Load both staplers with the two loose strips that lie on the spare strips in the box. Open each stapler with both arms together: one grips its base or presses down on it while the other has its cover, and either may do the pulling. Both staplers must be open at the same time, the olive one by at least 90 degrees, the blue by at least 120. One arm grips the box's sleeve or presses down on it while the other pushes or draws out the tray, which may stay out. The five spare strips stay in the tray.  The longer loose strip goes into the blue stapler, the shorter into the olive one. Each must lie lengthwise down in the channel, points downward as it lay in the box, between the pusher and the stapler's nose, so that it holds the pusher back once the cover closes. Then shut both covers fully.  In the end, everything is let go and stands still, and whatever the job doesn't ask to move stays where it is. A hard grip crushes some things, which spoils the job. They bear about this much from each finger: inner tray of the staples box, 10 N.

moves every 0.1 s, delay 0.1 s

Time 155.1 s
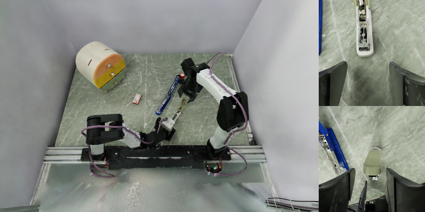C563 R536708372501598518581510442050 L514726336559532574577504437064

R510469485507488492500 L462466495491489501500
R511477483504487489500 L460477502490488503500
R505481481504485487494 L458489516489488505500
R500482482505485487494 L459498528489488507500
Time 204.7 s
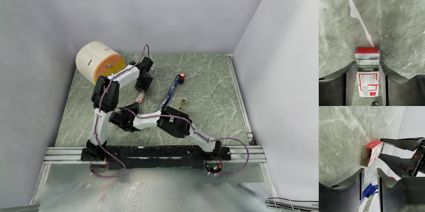C563 R464730372493543590491410542021 L474733396507597523593502463034

R498483511499493507500 L502498486500504499500
R499484511499494507500 L502498487499503499500
R499484509499494506500 L502498488499503500500
R499484508499494506500 L502498488498503500500
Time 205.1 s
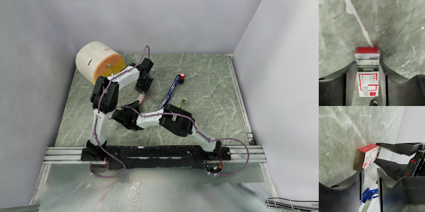C563 R465729375489543590490410542021 L474733396508597524593502463034

R499484507499494506500 L501498488498503500500
R498484506499495506500 L501498488498503500500
R497485504499496506500 L501498488498503500500
R496485501499496506500 L501498489498503500500
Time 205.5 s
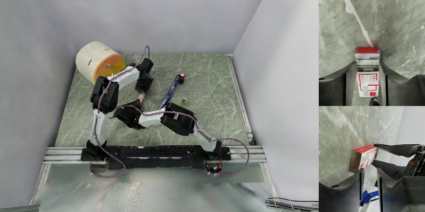C563 R466729377487543589490410542021 L474733395508597524592502462034

R496486500499496506500 L501498492
R497486499499497505500 L500498496
R497486500499497505500 L500498498
R497487500500498505500 L499498499
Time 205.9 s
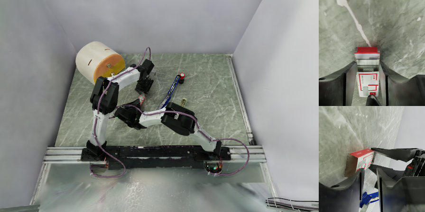C563 R465727377485543589490410542021 L475733393508597522592501460034

R498491501500498504500 L499498500
R499498501 L499498501
R501504500 L500498502
R501506500 L500498503
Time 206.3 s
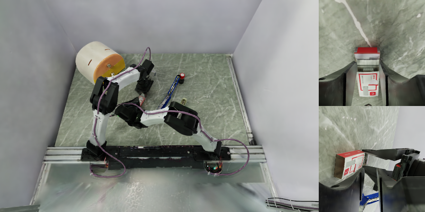C563 R464724377481542589494409541021 L474733392508597521591501459034

R501505499 L500498503
R501504499 L500498503
R501504500 L500498503
R501504500 L500498503
R501503500 L500498503
R500503500 L500498503
R500503499 L501498503
R501503500 L501498503
R501503500 L501498503
R501503500 L500498503
R500503500 L501498503
R501503500 L501498503
R501503500 L501498503
R500503500 L501498503
R500505500 L501498503501500499514
R499507500500501498500 L502498502501500499508
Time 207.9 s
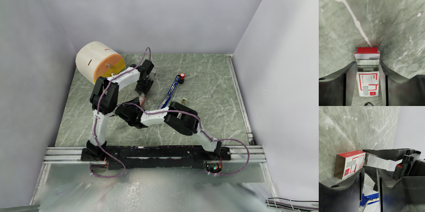C563 R465724377481542589493409542021 L474733392508598521591501459036

R498508500 L502498502501500499516
R496507500500502498500 L502498502501500499507
R496504500 L501499502501500500507
R495501500500502499500
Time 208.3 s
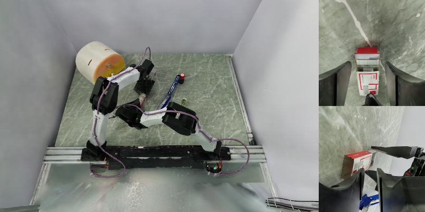C563 R465729377483544588490410543021 L474733392509597521591501459051

R497500500 L502500505
R497500500 L502500508
R498500500500502500500 L503500509
R498500500 L502505507
